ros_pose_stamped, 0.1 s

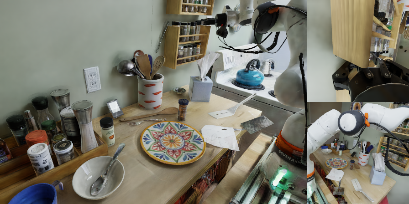R 676 -383 439, 69 71 -14, -72 70 -4, 43. Camera 24 616 467, 64 -62 -46, -69 -73 3
pose: {position: {x: 0.6763, y: -0.3835, z: 0.4386}, orientation: {x: -0.308, y: 0.691, z: 0.239, w: 0.609}}
gripper: {position: 0.0432}

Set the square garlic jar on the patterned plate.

pose: {position: {x: 0.6612, y: -0.3901, z: 0.4462}, orientation: {x: -0.316, y: 0.647, z: 0.226, w: 0.657}}
gripper: {position: 0.0038}
